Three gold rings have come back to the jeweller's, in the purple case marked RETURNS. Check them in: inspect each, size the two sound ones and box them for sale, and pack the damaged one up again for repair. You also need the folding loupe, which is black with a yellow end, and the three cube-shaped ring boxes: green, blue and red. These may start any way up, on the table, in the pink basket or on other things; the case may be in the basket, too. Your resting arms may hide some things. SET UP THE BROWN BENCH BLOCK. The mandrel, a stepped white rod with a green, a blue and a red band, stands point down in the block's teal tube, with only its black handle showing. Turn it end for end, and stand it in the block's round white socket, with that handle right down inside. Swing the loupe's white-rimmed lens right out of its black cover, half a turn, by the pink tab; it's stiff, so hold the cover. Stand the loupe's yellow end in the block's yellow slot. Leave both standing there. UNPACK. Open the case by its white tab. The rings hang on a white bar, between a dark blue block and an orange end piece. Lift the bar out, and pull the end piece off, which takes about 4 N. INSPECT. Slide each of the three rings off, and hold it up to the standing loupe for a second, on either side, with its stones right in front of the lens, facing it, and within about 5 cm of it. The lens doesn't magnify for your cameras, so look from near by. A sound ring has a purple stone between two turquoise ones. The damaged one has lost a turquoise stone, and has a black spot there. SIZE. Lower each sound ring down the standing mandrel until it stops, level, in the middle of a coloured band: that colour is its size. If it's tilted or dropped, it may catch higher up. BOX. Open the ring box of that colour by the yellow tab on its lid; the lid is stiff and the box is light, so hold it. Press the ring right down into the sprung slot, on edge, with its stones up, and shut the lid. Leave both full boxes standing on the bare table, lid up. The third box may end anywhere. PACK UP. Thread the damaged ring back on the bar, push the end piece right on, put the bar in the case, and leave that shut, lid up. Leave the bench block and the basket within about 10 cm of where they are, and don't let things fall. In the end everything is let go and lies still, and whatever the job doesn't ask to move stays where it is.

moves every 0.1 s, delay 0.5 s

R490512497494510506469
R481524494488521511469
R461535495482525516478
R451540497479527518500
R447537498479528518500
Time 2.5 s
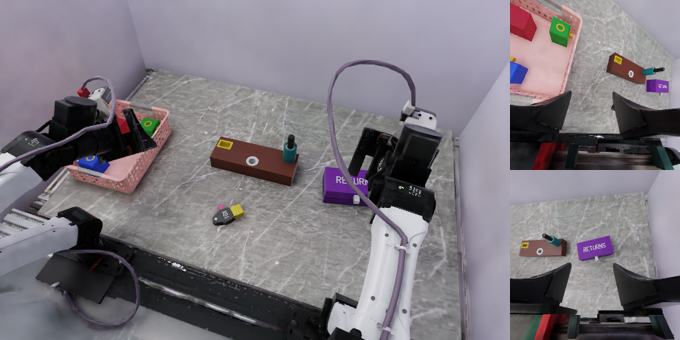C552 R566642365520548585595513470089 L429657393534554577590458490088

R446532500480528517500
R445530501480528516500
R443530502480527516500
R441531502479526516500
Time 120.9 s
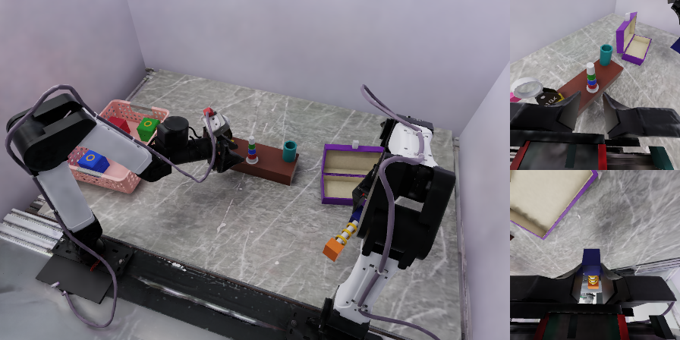C552 R565681355495600498571502430034 L491676404590520538539502408047

R499498477503541495490 L523522428494527536500
R499498477502541496490 L522520434497526536500
R499500478502541496490 L518522436498526537500
R500501479502540496490 L515522436499526537500
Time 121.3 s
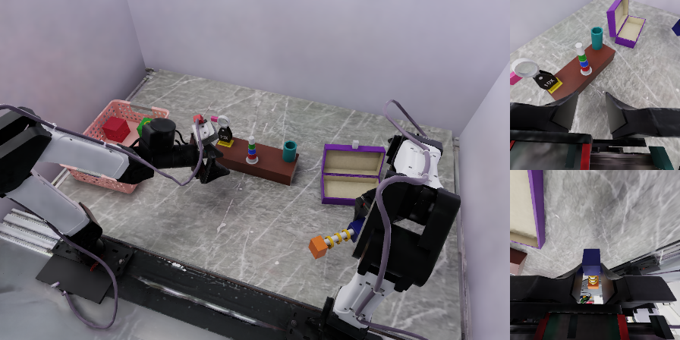C552 R564682347496600499534500406034 L482676392589534530530505405059

R500502479503539495490 L513519437500527537500
R502509484503532495490 L517516440501527534500
R503516488504525495490 L521515444502527533500
R503521494503514496490 L534517461502522526500
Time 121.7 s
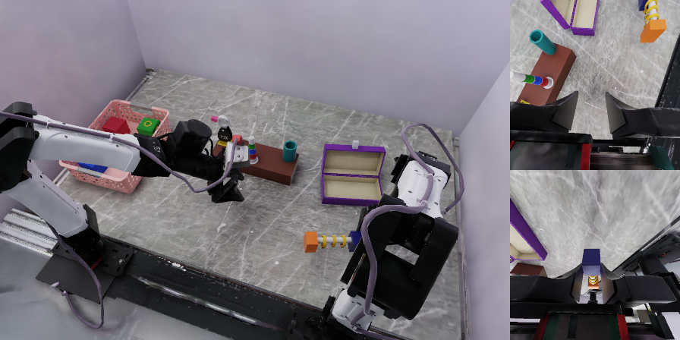C552 R563682339497600500495500400034 L496675370583556502498506400059

R503523498502506496490 L543520476502517520500
R504521502502502496490 L540520492501510514500
R504521503502500496490 L534519501501506509500
R504515503502500496490 L512513500500504508500
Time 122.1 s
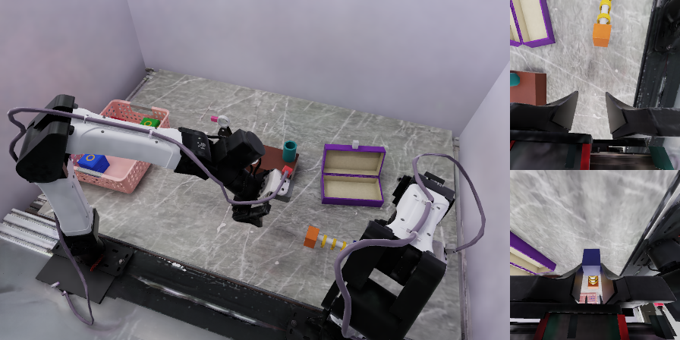C552 R563684332498600501460500408034 L509676351563576482470503405059

R504509503501500496490 L498507498499503507500
R505503504502500496490 L488503496499502506500
R505502504502500496490 L488502496499502506500
R504501502501499497490 L489503497499502505500
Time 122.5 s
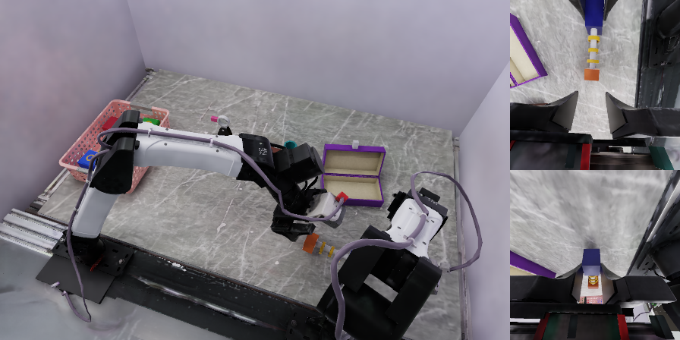C552 R562691329497600500453499412034 L529680345550583476456501410059

R503501502501499497490 L489502497499502505500
R502501501 L491503497499502504500
L494502497499502502500
L497500497
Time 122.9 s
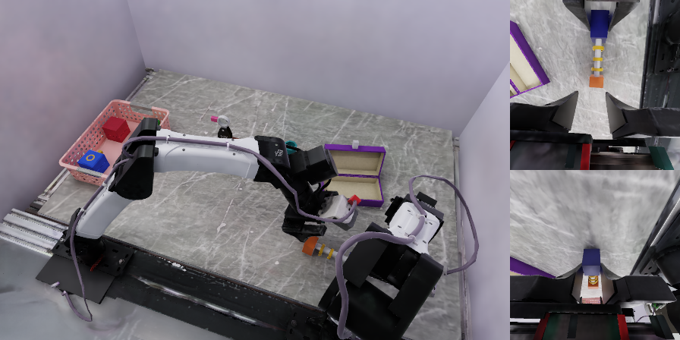C552 R562694329498600501452500412034 L533682345548584476455501411059

L499500498
hold
hold
hold
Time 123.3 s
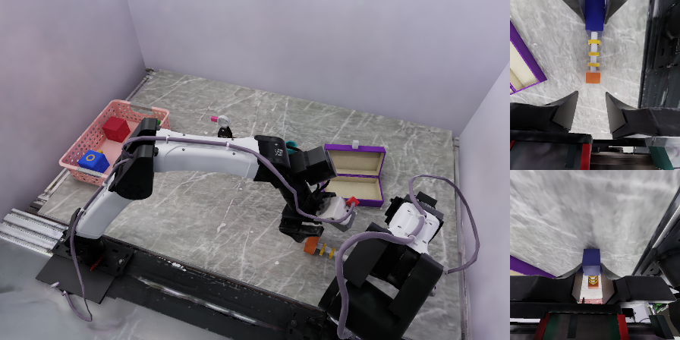C552 R563694330500600502452501412034 L531683345545586476454499411059

hold
hold
hold
hold
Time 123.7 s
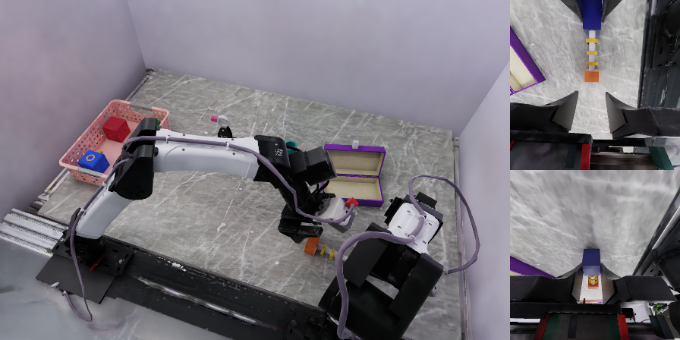C552 R563695329500600501452501412034 L531683345544586475453498412059

L502497500
L502496500
L502496500
L509503499
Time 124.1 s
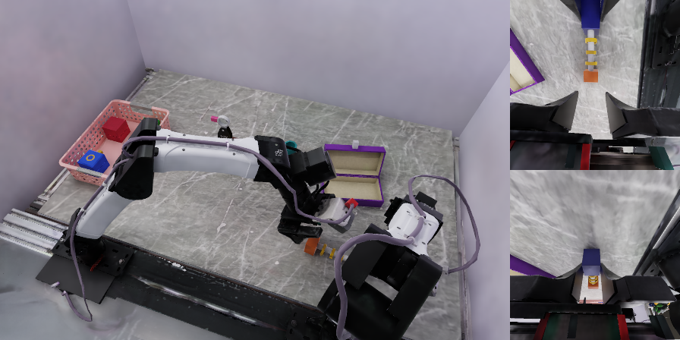C552 R563694330501600502452502412034 L530683344544586474452498412059

L514510498501499498500
L517517496
L518522495
L517525496
L515522495501500501500
L514517494
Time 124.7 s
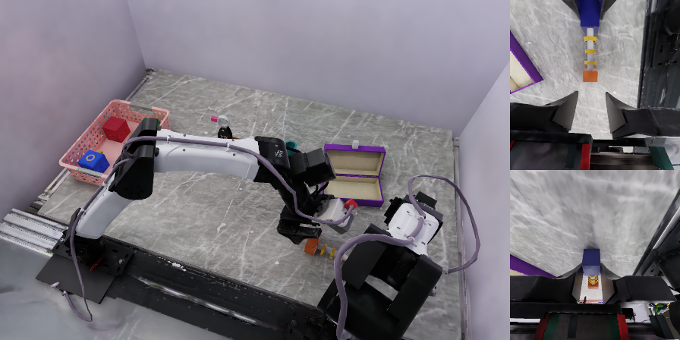C552 R563694330501600502452502412034 L530684344543586474452498412059

L513513494
L510514494
L510515494
L510517495
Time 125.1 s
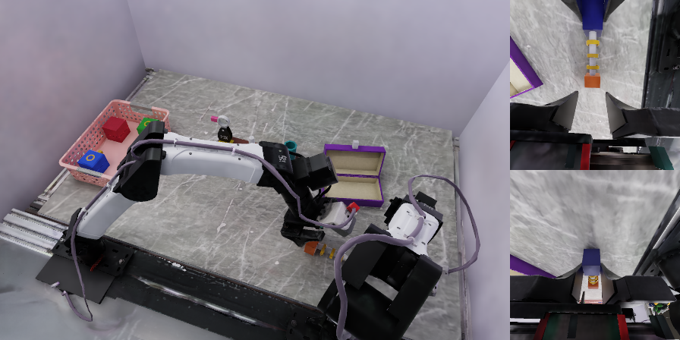C552 R563694330501600502452502412034 L533688345544586474452498412059

L510517495
L509513496
L508510496
L508507497
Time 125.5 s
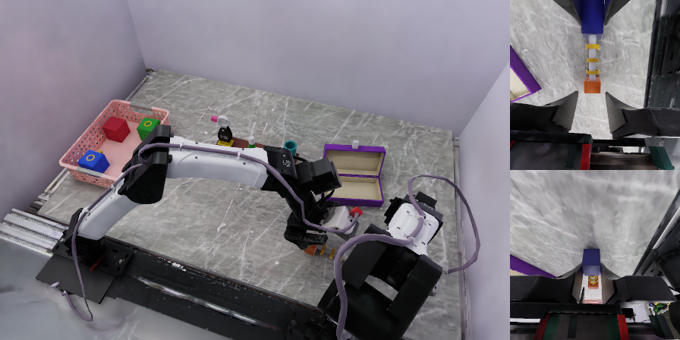C552 R563694330501600502452502412034 L534690344544586474452498412059

L508507497
L507507497
L507507497
L505507497
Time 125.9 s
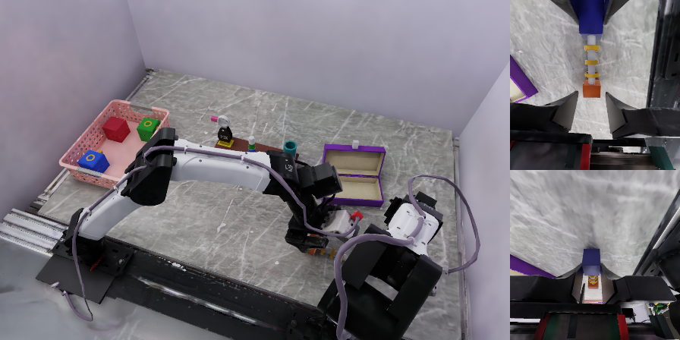C552 R563694330501600502452502412034 L535693343543586474451498413059

L502506499
L501503501
L501500502
L501498502
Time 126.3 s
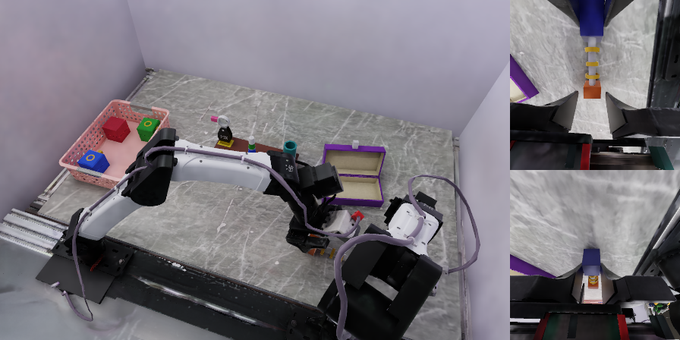C552 R563694330501600502452502412034 L536693343544586474452498413059

L500499502
hold
hold
L500499501500500500460
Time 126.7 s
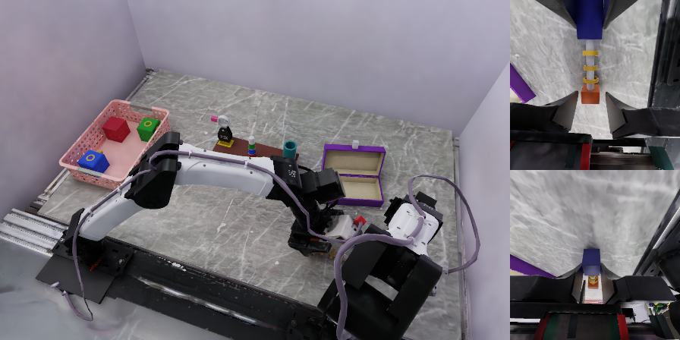C552 R563694330501600502452502412034 L537695342544586475452498412059

L500499500500500500460
L499499500500500500460
L500499500500500500467
L499500500500500500467
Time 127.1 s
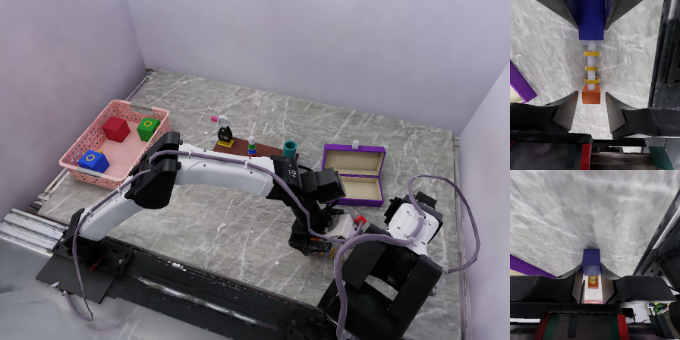C552 R563694330501600502452502412034 L537695342544586475452499412059

L500500500500500500467
hold
hold
hold
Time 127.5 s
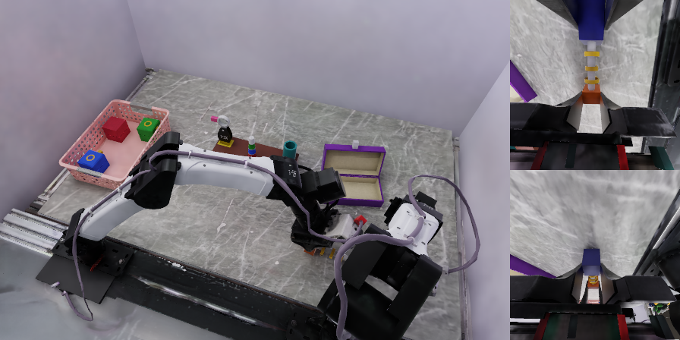C552 R563694330501600502452502412034 L537695342544586475452499412034

hold
R504500499499501498490 L494502504501499503490
R508501498498501496490 L489505509502498505490
R510501497498501495490 L483507511502498506490
R513501496498501493490 L478509512502498508490
R513500497498501493490 L475509513502498508490
R512500497498501494490 L472509515502498508490
R508500498499500496490 L471506515501498507490
R505500499500500497490 L471504516501499506490
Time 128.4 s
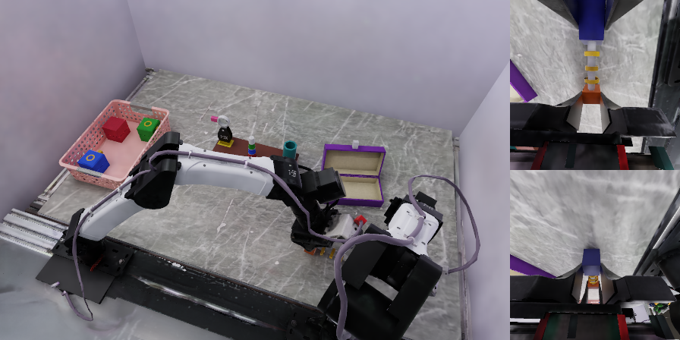C552 R563694330501600502452502412034 L537695342544586475453499412034

R502499500500500499490 L470501517501500504490
R499499501501499501490 L473498516500501501490
R498499501 L472498515
R498499501 L472498515500502499490
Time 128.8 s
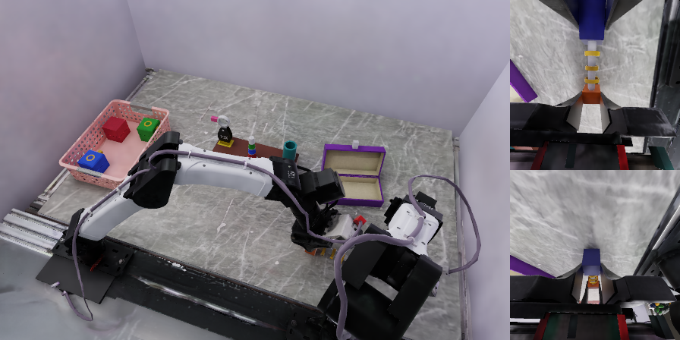C552 R564695329502600501452502413034 L538695342545586475452500412034

L472500513
L472500512500502501490
L475501510
L477501507500502503490
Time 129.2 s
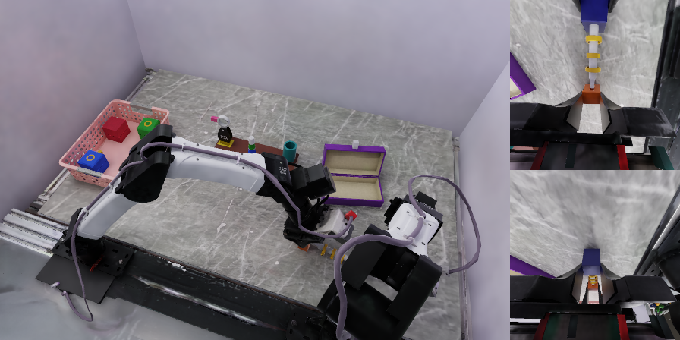C552 R564694329502600501451502413034 L533695345546585476453500412034

L479502506500502503490
L479502506500501504490
L478503506500501504490
L476503506500501505490
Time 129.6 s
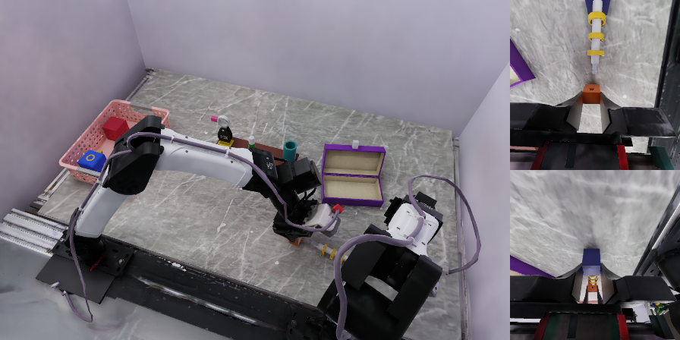C552 R564694329502600501451502413034 L528695349547585476454501411034

L475504507500500505490
L477504506499500505490
L479504505500500505490
L481504504500501505490
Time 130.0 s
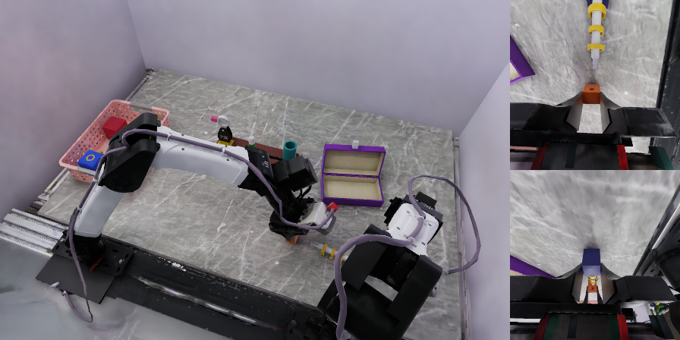C552 R563694329501600501451502413034 L526695350548584476453501412034

L482504503500501505490
L482503503500501505490
L482503503500501505490
L483503503500501505490
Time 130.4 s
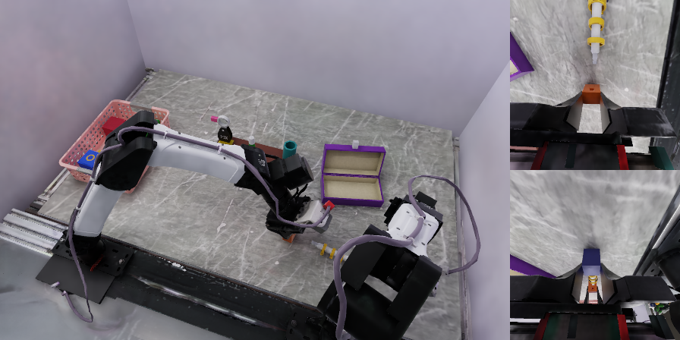C552 R563694330501600502451502413034 L524695351548584476453501412034

L487503501500500504490
L491503499499500503490
L494503498
L497502498
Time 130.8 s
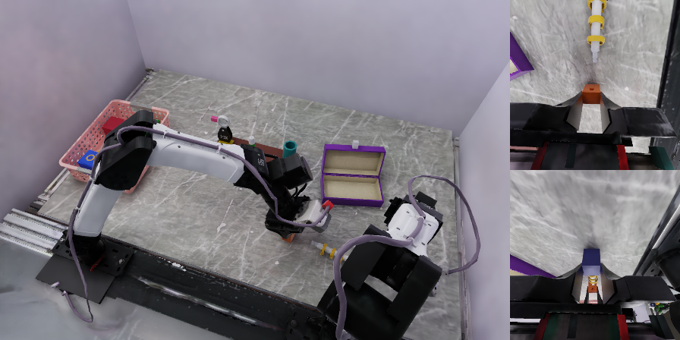C552 R563694330501600502451502413034 L523695351548585476453501412034

L498502499
L498502499
L498502499
L498502499
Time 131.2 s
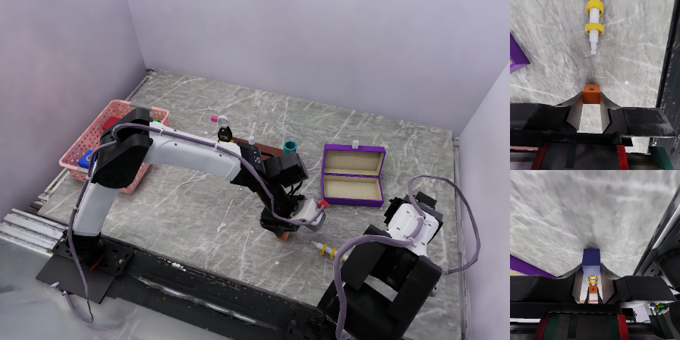C552 R563694330501600502452502413034 L520695352546586476453500412034

L498502499
L499502499
L499502499
L499502499
L499502499
L499502499
L499502499
L499502499
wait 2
R500500500500500500522 L499502499500500501522
R500500500500500500522 L499501499500500501522
R500500500500500500521 L500501499500500501521
L508497501501500497500
R501502498 L514494502501500494500
R501502498 L515494502501500494500
R501502498 L515494502501500494500
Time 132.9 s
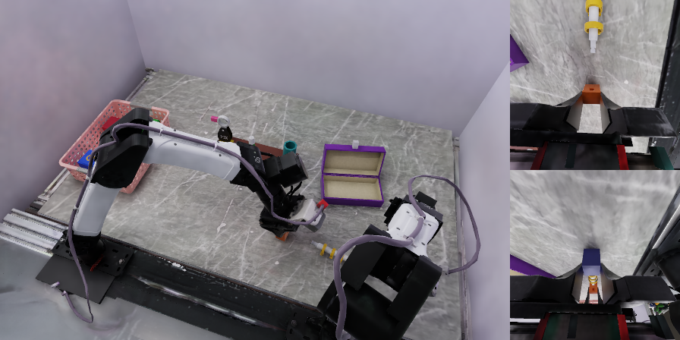C552 R563694330501600502452502412034 L519695352545586475453500412034

R498488494497497500500 L505483504501500495500
R496474490495495501500 L495472507501500497500
R496473494496480500500 L486462514500499498500
R496478500498466498500 L479452521500497499500
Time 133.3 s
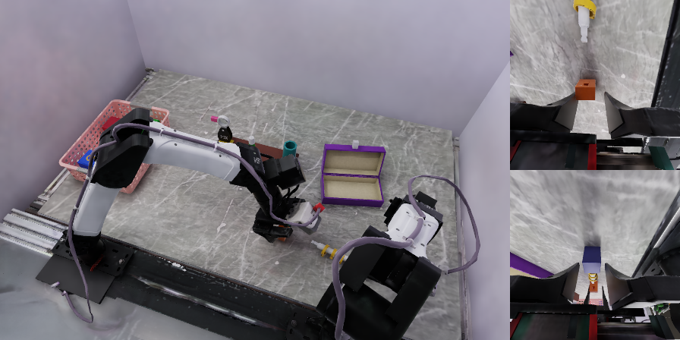C552 R563694330501600503452503412054 L515697351540588475453496412054

R492492500497456499500 L475440533500494498500
R491499500496451499500 L473436539501492497500
R492502501495451499500 L472436543500491498500
R494502502495450499500 L470439544500490499500
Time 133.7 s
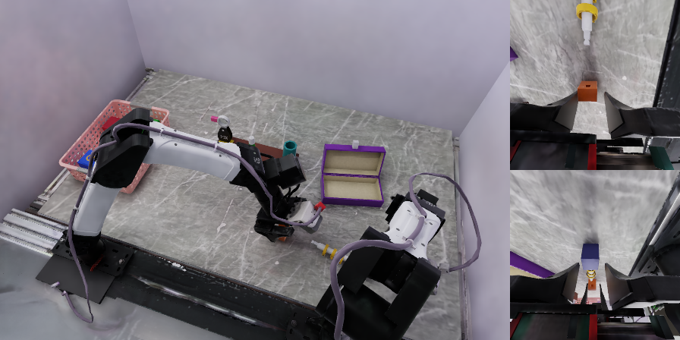C552 R563690330500600502454502411054 L516696352541588475453497412054

R495502503496450499492 L469441543500491500500
R496502503496450499492 L467443541499491500500
R495502504496450499494 L468442540500491499500
R496502505497450498500 L470440541500491498500
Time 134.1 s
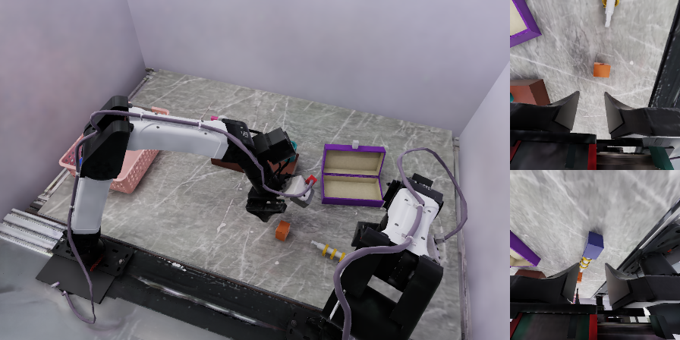C552 R559686331499600502492502400054 L510685363543588479462497408054

R496502506497450498500 L475442537501492497500
R497502506497451498500 L478447532502493496500
R497502507497451499500 L483467516
R497502508497451499500 L486486501
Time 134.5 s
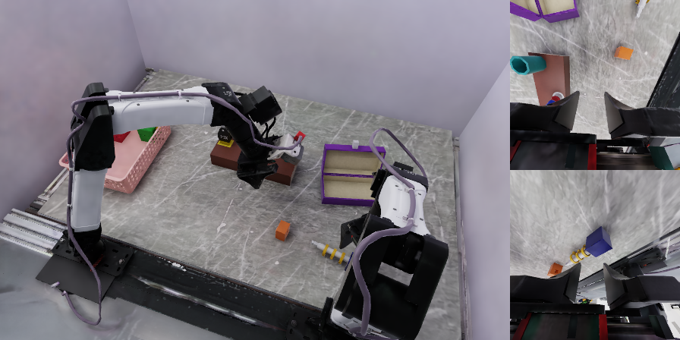C552 R555687332498600499540499408047 L504672380546587486475498403054

R497502508497450499500 L490495493497503503500
R496502509498450499500 L493496492498503502500
R496502509498450499500 L495495493499503501500
R496502510498450499500 L497496495499503501500
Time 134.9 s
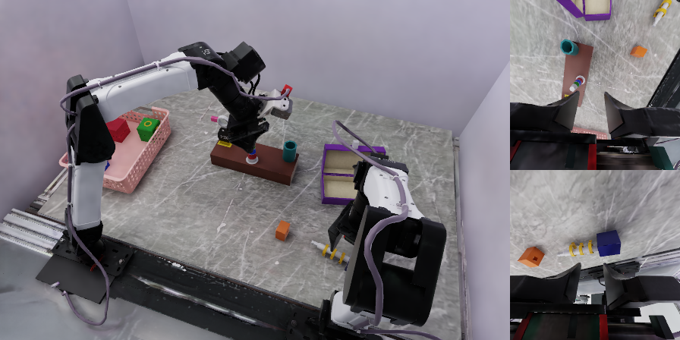C552 R550687333499600496579498438047 L500655395553585495488502401054

R495502511498450499500 L497496495
R495502512498450499500 L499496496
R494502513498450499500 L500499498
R494502513498450499500
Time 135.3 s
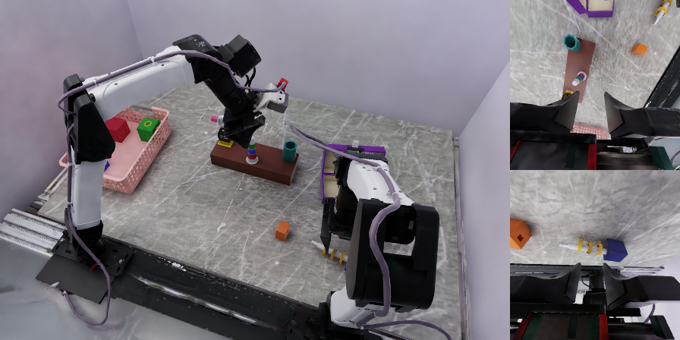C552 R547687334501600493598498483047 L498654395551586495489501401054

R494502513499452500500
R493502513499454500500
R493503512499459500500
R492503510500463499500
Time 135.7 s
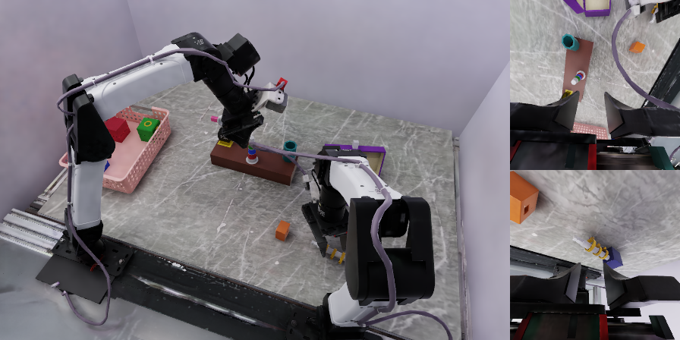C552 R544688335503600492595500531047 L497653394551586493487500401054

R496503508500475499500
R499503506500485499500
R503503504501493499500
R503503503501497499500
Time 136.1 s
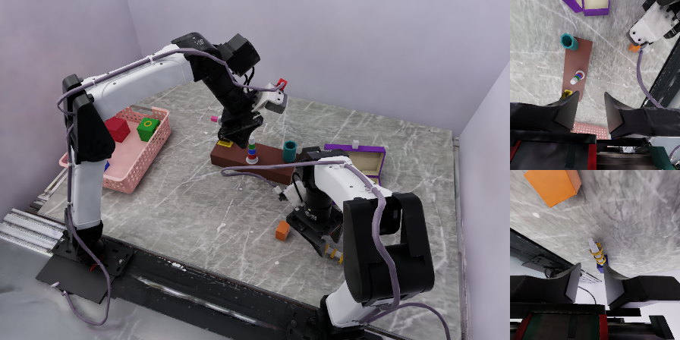C552 R541688337506599492571502571047 L497653394551586493486500401054

R503503503
R502503502
R502503501
R501502500
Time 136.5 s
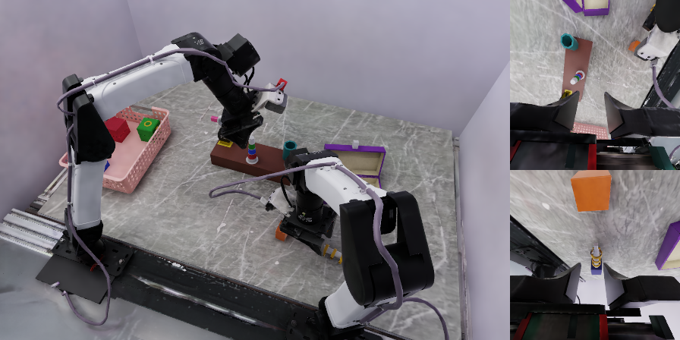C552 R539688338507599492551503586047 L497653394551586493486500401054

R501502499
R501502498
R500501498
R500501499
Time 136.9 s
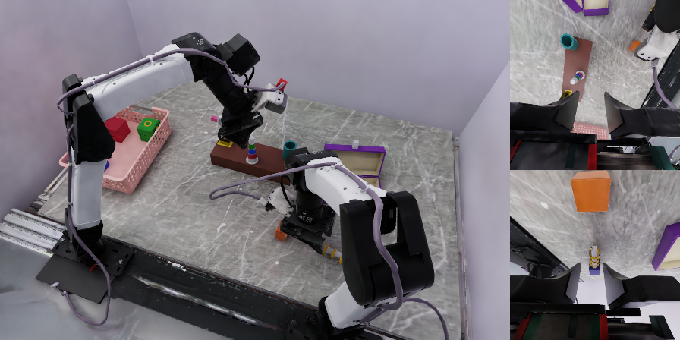C552 R539688339508599493549502587047 L497653394551586493486500401054

hold
hold
R502507501
R504512503501501500500
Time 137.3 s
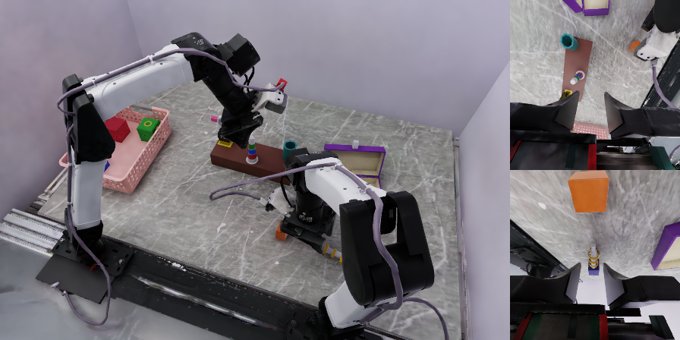C552 R539688339508599494549501587047 L497653394551586493486500401054

R505516504
R504513504501502500500
R503511505
R502509503
R502510501
R502510499500500499500
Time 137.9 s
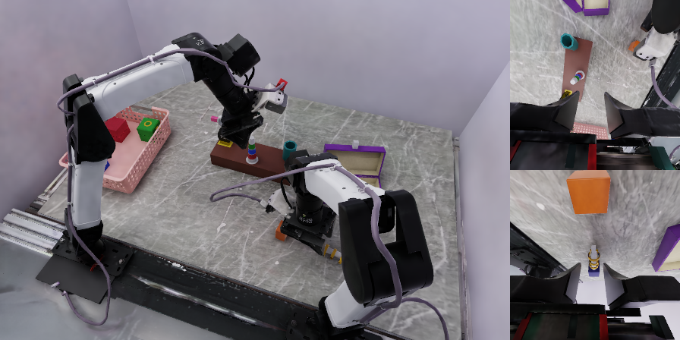C552 R540690339508599493549502587047 L497653394550586493486500401054

R502510500
R502510500499500499500
R502507501
R501504501
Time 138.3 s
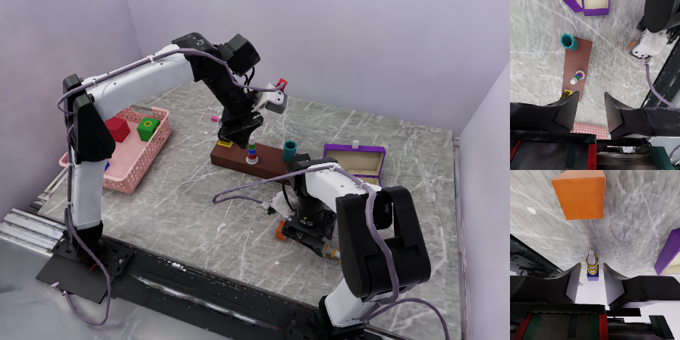C552 R541694339508599494550501587047 L497653394550586493486500401054

R501501501
hold
hold
hold
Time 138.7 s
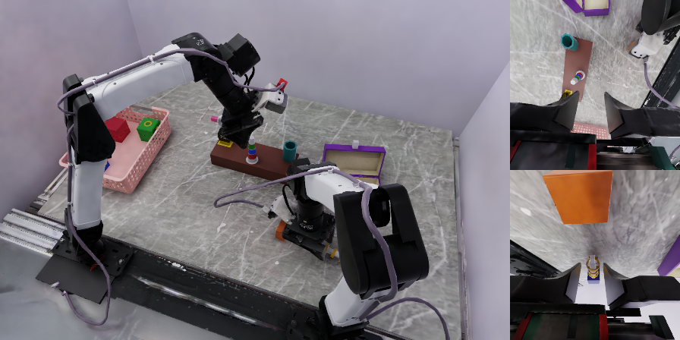C552 R541696338509599493550502587047 L497653394551586493486500401054

R501501500500500500460
R501501500500500500460
R501500500500500500466
R500500500500500500474
R500500500500500500474
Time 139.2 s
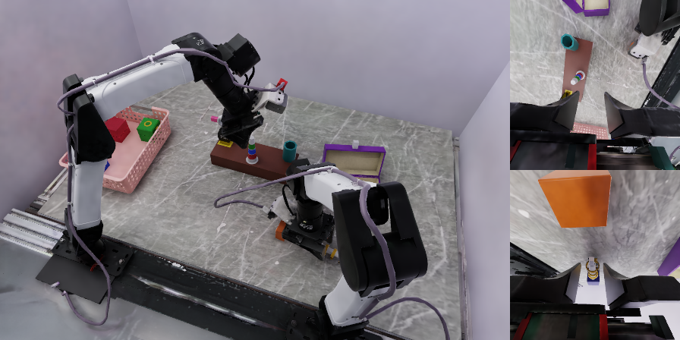C552 R541697339509599493550502587047 L497653394551586493486500401054

R500500500500500500474
hold
hold
hold
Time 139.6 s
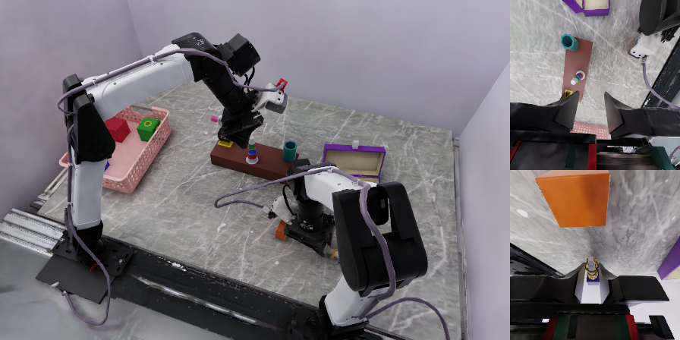C552 R541697339509599493550501587028 L497653394551586493486500401054

hold
R497498501500501500490 L487499513500495499500
R494495501500502500490 L475499526501490499500
R487496505 L457499542500485500500
R481496510 L443498550500481500500
R475495513500502501490 L437491552501479499500
R472494514499502501490 L436488548502479498500
R475486510499503501490 L438487546502480498500
R479478507498504501490 L438490545502480499500
R480468511504508502490 L439493546501480500500
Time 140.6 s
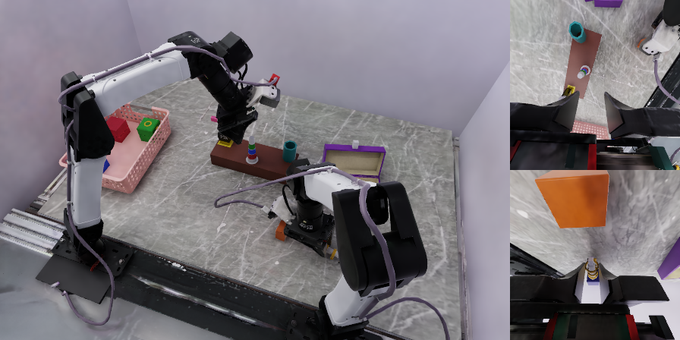C552 R541697339510599493550501586028 L491656403550587496495499400054

R478461517509511504490 L439494546501480500500
R466464533521519509490 L446493543501482500500
R455467548532525513490 L452496540500484500500
R448468558541530516490 L469502524498490501500
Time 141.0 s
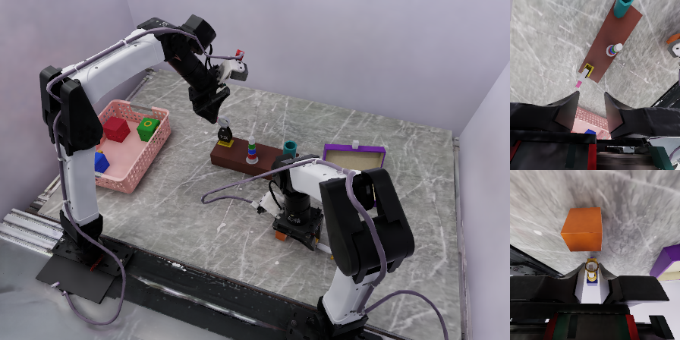C552 R534696343511599493549501587028 L472655421550586509519499402054

R442465568547533518490 L483507507496495502500
R442461573550534519490 L493506495496499502500
R442458576552535521490 L497503492497500502500
R443454576553535522490 L497502492497500501500
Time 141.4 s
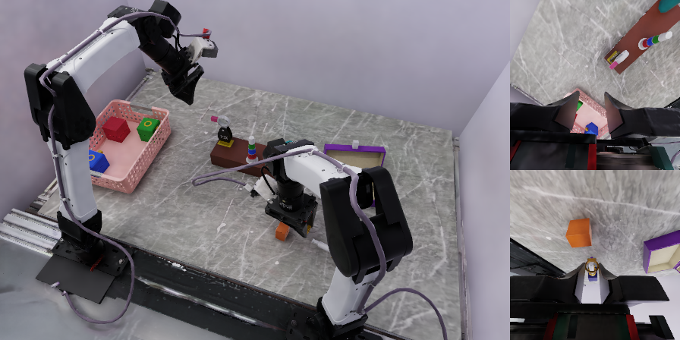C552 R530689348509600498555497584028 L456652435549585521537501407054

R444451575554535522490 L497502492497500501500
R445452572553535522490 L497502493497500501500
R447455570551535522490 L498501494
R448456568550535522490 L499501495
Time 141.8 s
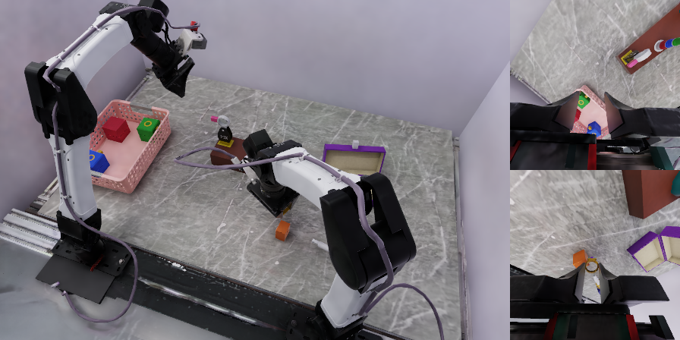C552 R515685363503594533576477561028 L449652443547585526546502411054

R449451567552534523490 L499500497
R448448564552533524490
R448448560551532524490
R454455557544527522490
